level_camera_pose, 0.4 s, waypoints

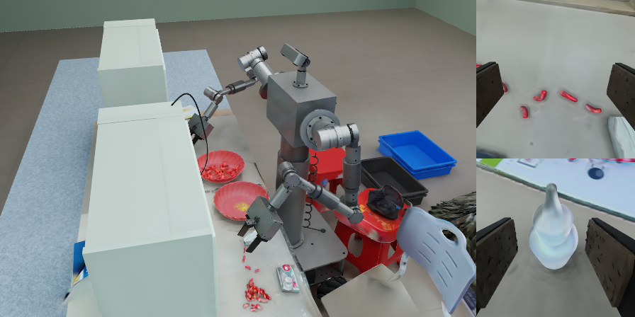R -271 1199 1884, -57 72 -40, -56 1 83, 48. L 30 1131 1109, -54 82 -19, -35 -1 94, 78. Camera 1255, 0 56 83, 100 0 0
R432800721443572460444501583048 L507783527446582481465499594078

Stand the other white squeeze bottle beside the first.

R440783720443572460443500582048
